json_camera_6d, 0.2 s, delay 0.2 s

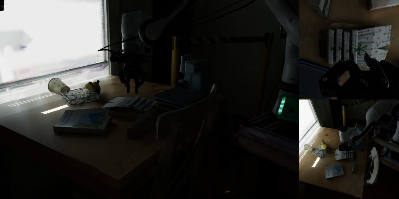R -78 -40 1176, -1 94 33, -95 -11 28, 36. Camera 449, 0 -95 -33
{"arm": {"position": [-0.078, -0.040, 1.176], "rotation": [-0.301, 0.313, -0.901, -0.953, -0.113, 0.280], "gripper": 0.036}}

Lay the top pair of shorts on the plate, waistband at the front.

{"arm": {"position": [-0.076, -0.040, 1.178], "rotation": [-0.290, 0.311, -0.905, -0.957, -0.091, 0.275], "gripper": 0.036}}
